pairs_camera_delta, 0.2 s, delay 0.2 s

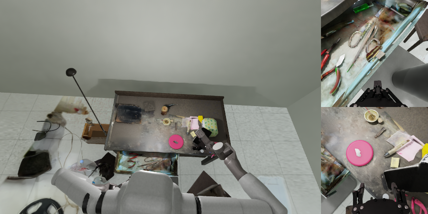R 271 275 1130, -34 8 94, 77 -55 32, 69. L -170 554 1181, 50 4 87, 61 70 -38, 0. Camera 1249, 2 -48 -88

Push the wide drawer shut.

R: rotation rx=+0.0 ry=+0.1 rz=+0.1 grip=+1 | L: position x=+1 y=-35 z=+20 rotation rx=+0.9 ry=-1.4 rz=-3.6
